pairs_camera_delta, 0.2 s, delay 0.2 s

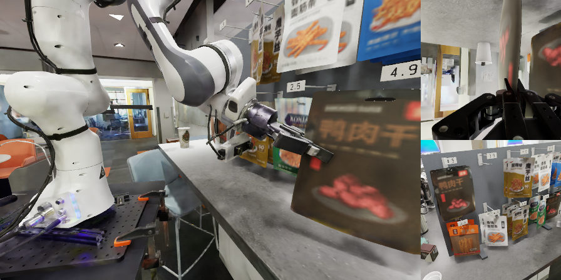R 217 28 324, 75 49 -45, 58 -17 79, 8. Camera 291, -3 -98 -19

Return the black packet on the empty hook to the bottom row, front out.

position x=+38 y=-2 z=+8 rotation rx=-1.5 ry=-1.9 rz=-2.8 grip=-1
